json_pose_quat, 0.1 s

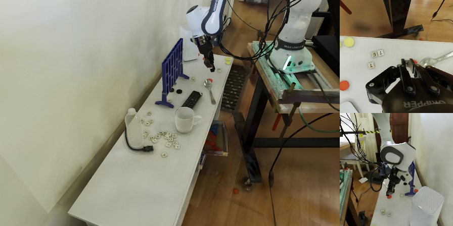R 334 -79 65, -37 12 -92, 29 96 1, 17. Camera 566 1070 825, 1 -72 -69, -100 0 -1
{"arm": {"position": [0.334, -0.079, 0.065], "rotation": [0.194, -0.141, -0.970, -0.032], "gripper": 0.017}}

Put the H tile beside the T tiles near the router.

{"arm": {"position": [0.314, -0.143, 0.041], "rotation": [0.187, -0.023, -0.982, -0.003], "gripper": 0.000}}
